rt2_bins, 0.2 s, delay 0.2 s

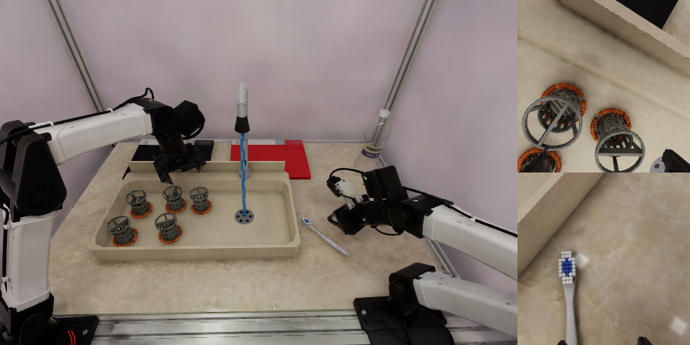R 229 -299 88, 57 33 -75, 54 -84 4, 37. L 367 134 136, 27 -2 -96, 43 -89 14, 78. Camera -199 -35 638, 75 -7 -66, -7 -100 2

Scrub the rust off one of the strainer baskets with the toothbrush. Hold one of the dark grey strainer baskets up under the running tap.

0 125 129 124 127 132 131 153 128 123 126 126 136 130 37
